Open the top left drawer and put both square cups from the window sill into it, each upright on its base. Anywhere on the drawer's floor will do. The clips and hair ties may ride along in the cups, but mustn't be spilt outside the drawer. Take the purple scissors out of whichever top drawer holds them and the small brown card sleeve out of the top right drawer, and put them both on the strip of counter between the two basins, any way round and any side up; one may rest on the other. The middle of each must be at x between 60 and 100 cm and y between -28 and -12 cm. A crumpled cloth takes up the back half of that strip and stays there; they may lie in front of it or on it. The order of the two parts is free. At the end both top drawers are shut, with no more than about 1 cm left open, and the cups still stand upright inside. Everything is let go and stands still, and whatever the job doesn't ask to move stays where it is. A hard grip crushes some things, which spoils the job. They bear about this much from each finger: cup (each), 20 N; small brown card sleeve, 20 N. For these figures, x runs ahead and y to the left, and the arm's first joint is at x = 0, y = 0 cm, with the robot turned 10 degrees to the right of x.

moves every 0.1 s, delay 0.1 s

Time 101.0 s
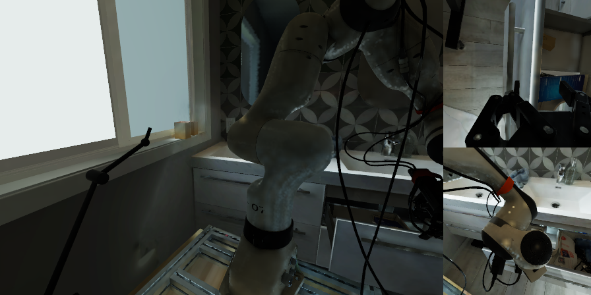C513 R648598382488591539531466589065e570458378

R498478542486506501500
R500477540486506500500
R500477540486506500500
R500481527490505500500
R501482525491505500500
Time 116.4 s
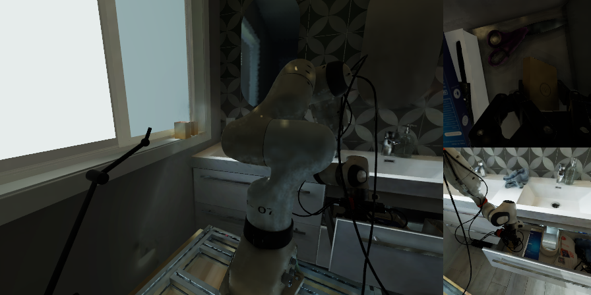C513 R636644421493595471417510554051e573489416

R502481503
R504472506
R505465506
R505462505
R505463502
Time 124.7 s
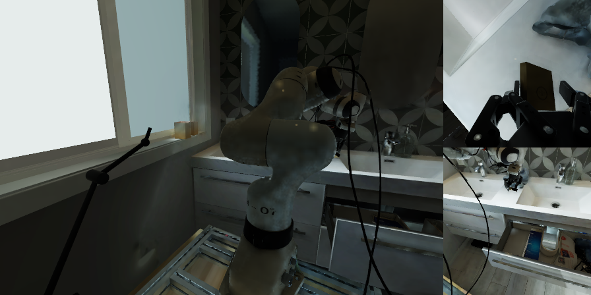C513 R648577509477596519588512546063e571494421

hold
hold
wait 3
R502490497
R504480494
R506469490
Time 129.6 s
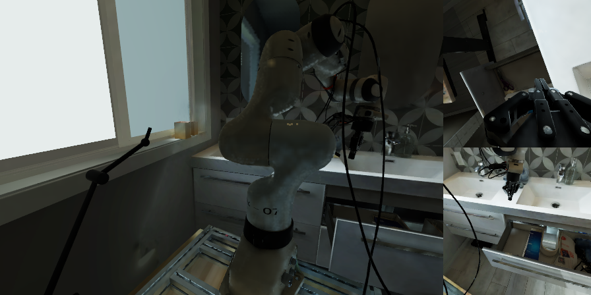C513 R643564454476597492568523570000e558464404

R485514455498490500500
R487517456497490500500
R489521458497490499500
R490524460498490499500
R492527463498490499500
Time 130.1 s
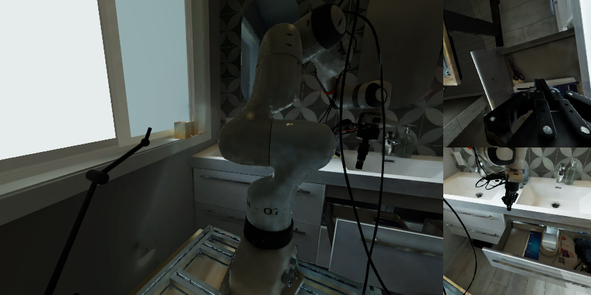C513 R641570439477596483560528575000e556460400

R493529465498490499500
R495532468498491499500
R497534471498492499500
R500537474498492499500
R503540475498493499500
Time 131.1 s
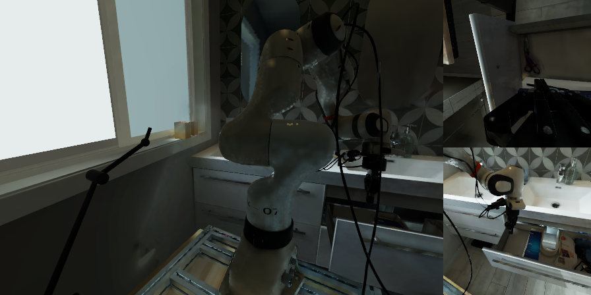C513 R640597416482594470543535583000e559465405

R508549488500495500500
R506536493501497500500
R505533494501497500500
R506530496
R506528497502498500500
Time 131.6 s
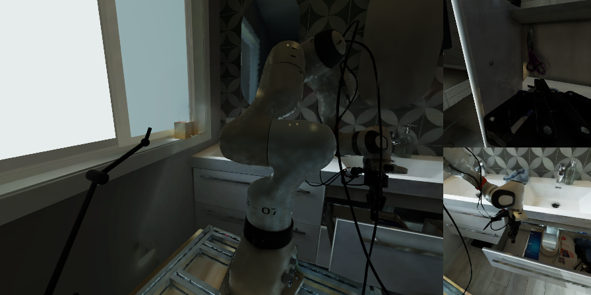C513 R642610410484592465538538584000e563472410

R505523499
R505521500
R505519502503499500500
R506517503
R506516503
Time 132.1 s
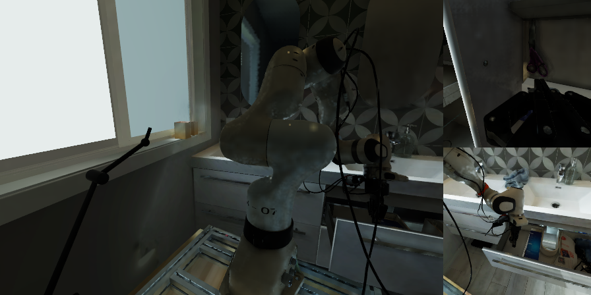C513 R642618407485592464536539585000e566476412

R506516503503500500500
R506515503
R506515503502499500500
R505514504
R505511505
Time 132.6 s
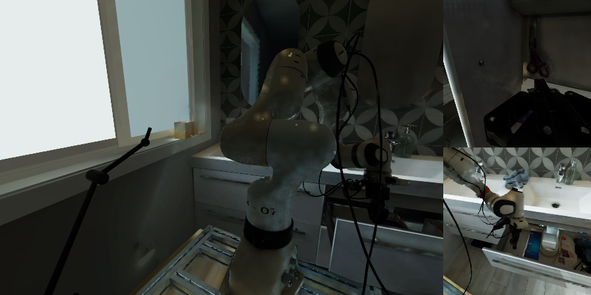C513 R643622406486592463534540585000e567478413

R505509506
R505507506503501500500
R505506506503501500500
R504505506503501500500
R504505506503501500500
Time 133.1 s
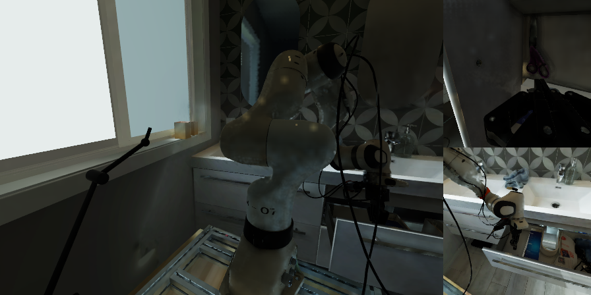C513 R643623406486592462534540585000e568480414

R504505505503501500500
R503504503
R501502501
R500501501
hold
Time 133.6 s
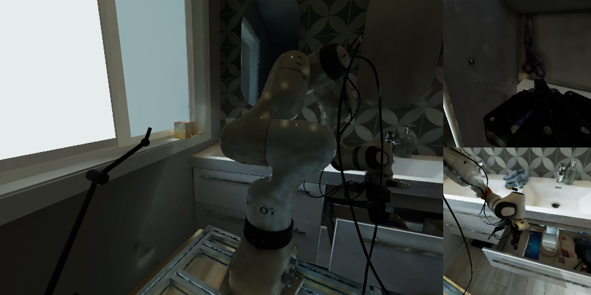C513 R644624407486593465535538586000e569480413

hold
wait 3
R495509497
R491519495
R487529492
R484536489
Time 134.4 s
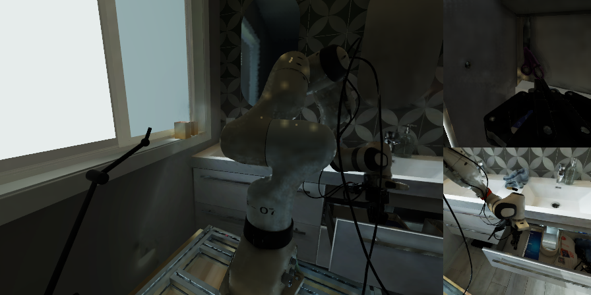C513 R644627407486593465535537586000e570482414

R484536487
R485534487
R488527489
R490522490
R493517492
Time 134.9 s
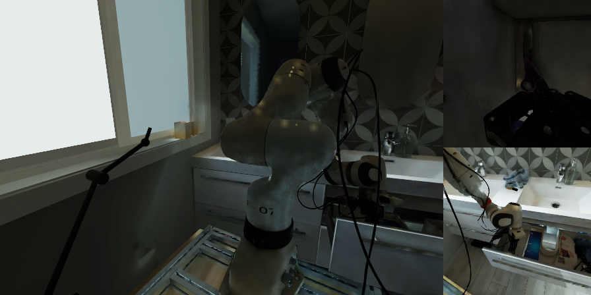C513 R639639404486592465535538586000e572488416

R494514493
R495511494
R495512493
R495512493
R495512493
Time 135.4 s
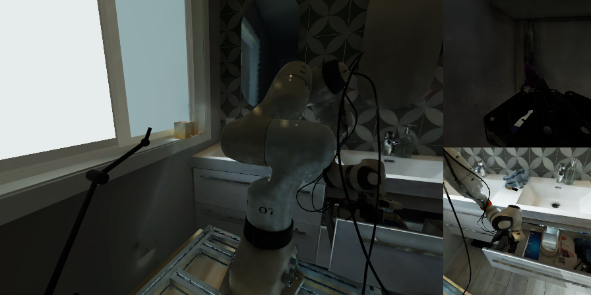C513 R638642403486593465535538586000e573490417

R497512501502500500500
R499512509504500499500
R502512517506500498500
R504512525507500497500
R504512531508500497500
R503513533508499498500
R505509529507499498500
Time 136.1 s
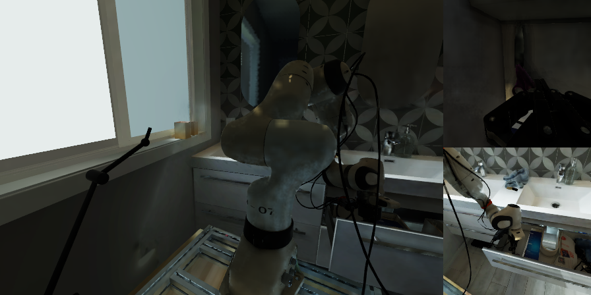C513 R639643410489595471536531588000e574490416

R508505526506500498500
R507491517506498498540
R505479509506497499540
R501468502509493499540
R497459499512491500540
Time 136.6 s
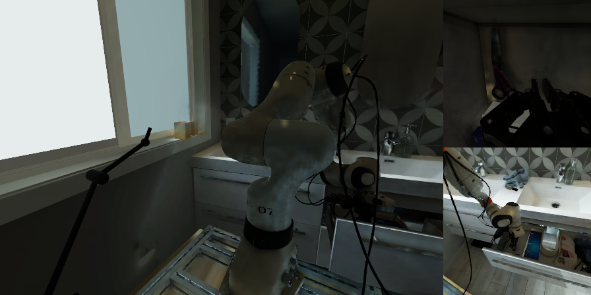C513 R642644418493597478534524591015e574489415

R492465497510493500537
R489473496507496501529
R487483497504498501520
R487490499502499501512
R488495499
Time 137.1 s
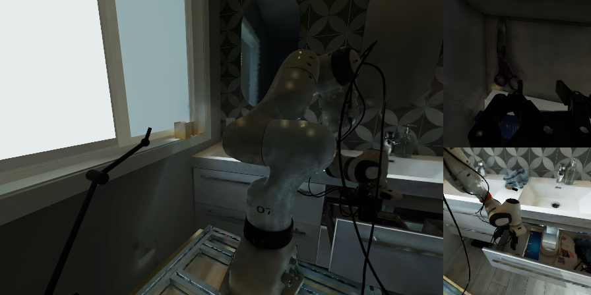C513 R644635417495599486529515595055e574481410

R490496499
R493495498
R496495499
R498495499
R500497500
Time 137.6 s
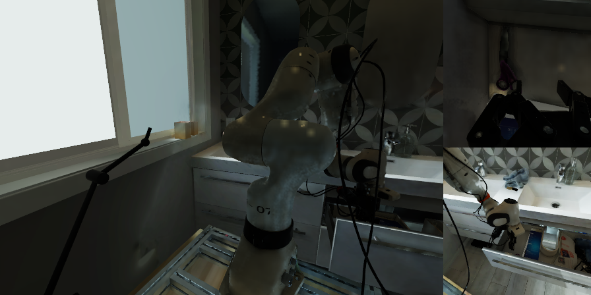C513 R641634417494599486528515595057e574480409

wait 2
R501502499
R501502499
R501502499
R501502499
R501502499
R501502500
R501502500
R498506490497499504500
R495509479495499508500
R494513470493498512500
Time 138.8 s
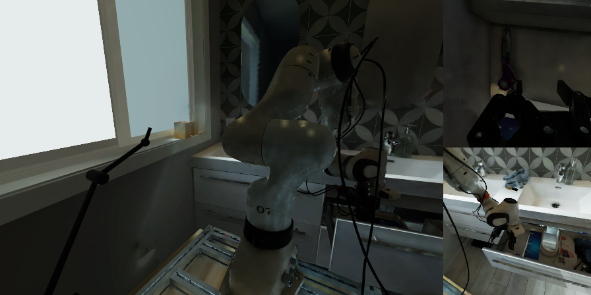C513 R641634417494599487528515595057e573479408

R496515465492498513500
R499518469493498511500
R500520475494498508500
R500523483496499505500
R500524490496499503500
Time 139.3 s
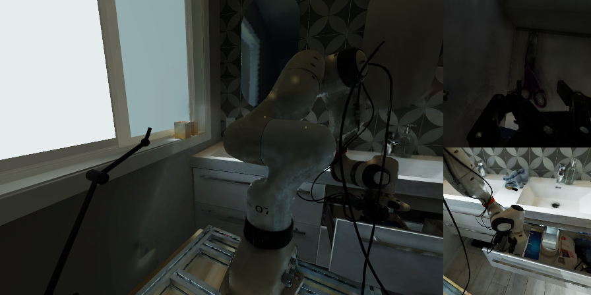C513 R636640405480596480524525594057e578483407

R500522495497499502500
R500520498
R502516500
R504513501
R506509502
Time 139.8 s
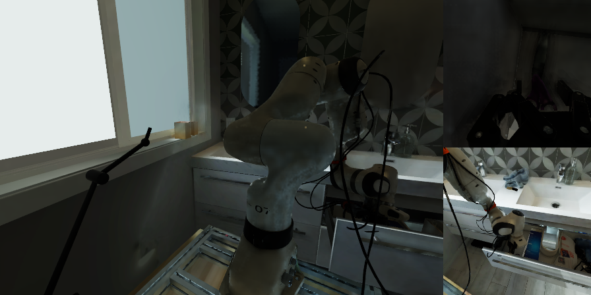C513 R634646402477595477522528593057e581488409

R506506502
R506504503
R506503503
R506503503501500499460
R506503503501500499460
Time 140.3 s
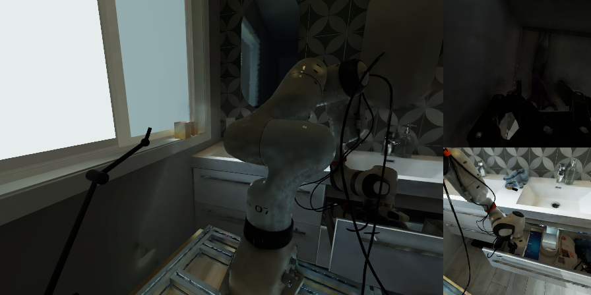C513 R634647402477594477522528593057e581489409

R505503502501500499460
R503503500500500499460
R502503500500500500460
R501503500500500500460
R501503500
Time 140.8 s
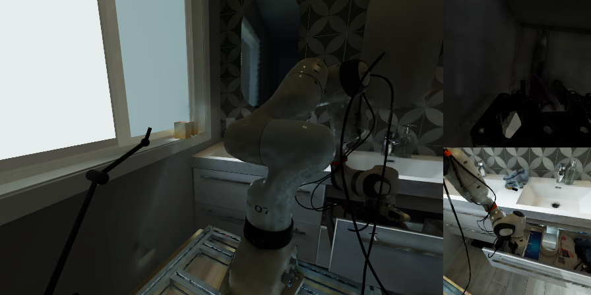C513 R636647402478595478523527593045e582489409

R500503500
R500503500
R500503500
R502494502
R504486504
R506475507
R506466508
R505458507
R503452505
R499458502
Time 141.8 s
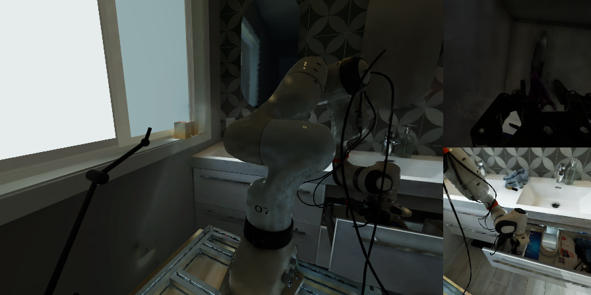C513 R640643406479596479523525594045e581488408

R495468500
R492477497497500501490
R491483495497500501490
R490484494496501502490
R490484494497501502490
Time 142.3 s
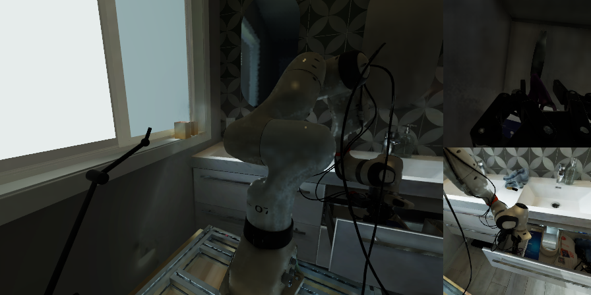C513 R641638407479596480522525594045e579484407

R491485495497501501490
R493488498
R495492499
R497496499
hold
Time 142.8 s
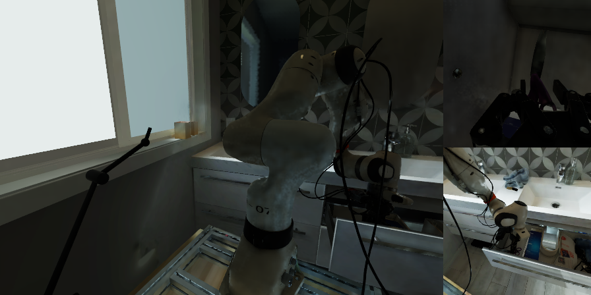C513 R639634406478595477522528593045e577482407

R501502499
R502503500
R502503501
R503503501
R503503501
R503503501
R503503501
R503503501
R502491505
R502479508
R501465512501501499490
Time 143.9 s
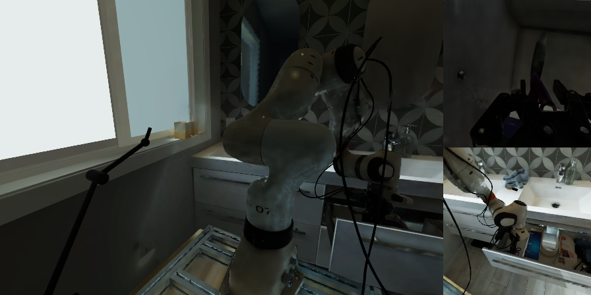C513 R639633406478595477522528593045e576480407

R498454515
R496447516
R493445515
R491446514502501500490
R489447512
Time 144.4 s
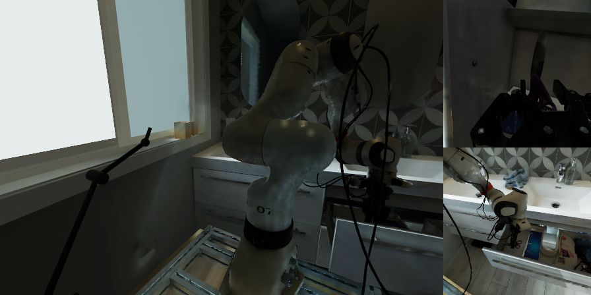C513 R641619412479595478523527593045e571473404

R488449511
R487449511501502501490
R488450512
R488450513502502500490
R489452516
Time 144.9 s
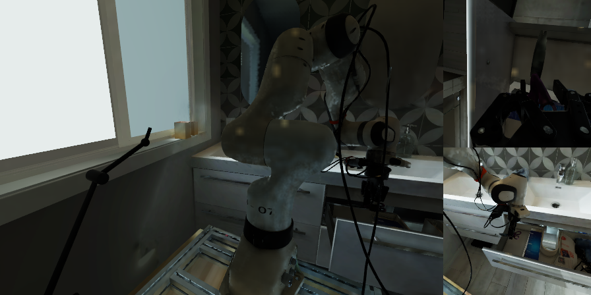C513 R640602417479595479525526593045e565464399

R489453519
R489455523502501500490
R491456526502502500490
R492460530
R492463533502502499490
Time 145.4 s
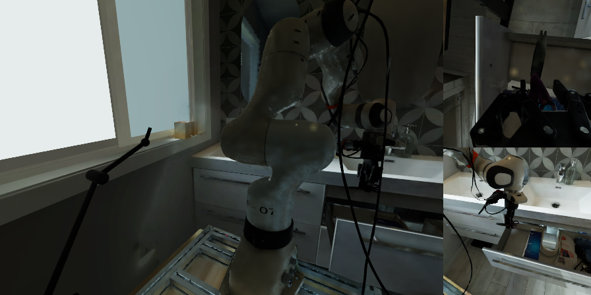C513 R638586425479596481527524593045e559458395

R492467536
R492471539502502499490
R492475542
R491479545502502500490
R491484548502502500490
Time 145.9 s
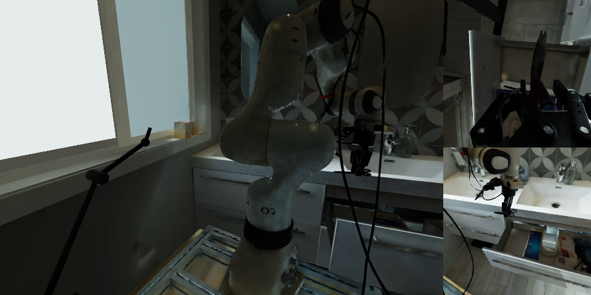C513 R637575438482597483530522593045e556457394

R491488550503503500490
R491493552503503501490
R492496553503503501490
R493498554503503501490
R493498554503503501490
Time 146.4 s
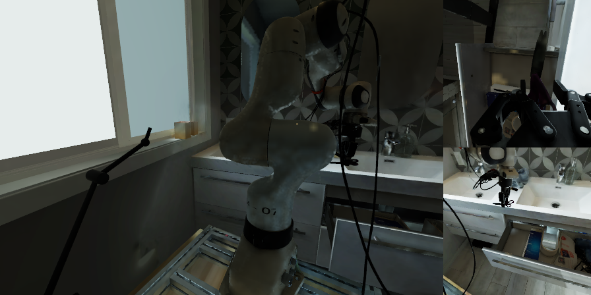C513 R634570454484598486533519593045e555458398

R493498555503503501490
R493498555503503501490
R494502554503502501490
R495506553503502502490
R497513545502502502490
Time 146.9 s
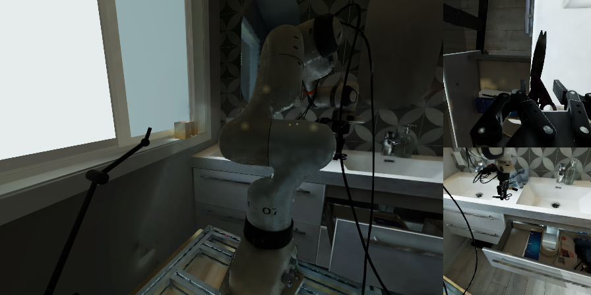C513 R633569471485598489536516592045e555463405

R499517539502501502490
R500522532
R501523528502501502490
R501522524502501502490
R502521522502501502490
